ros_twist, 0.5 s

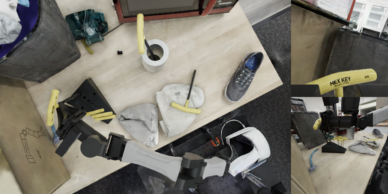R 521 442 194, 90 43 9, 39 -87 29, 12. Camera 388 178 896, 4 -2 -100, -46 -89 0

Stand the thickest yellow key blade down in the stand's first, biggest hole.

twist: {linear: {x: -0.005, y: 0.000, z: -0.007}, angular: {x: 0.08, y: 0.04, z: 0.00}}
gripper: {position: 0.000}
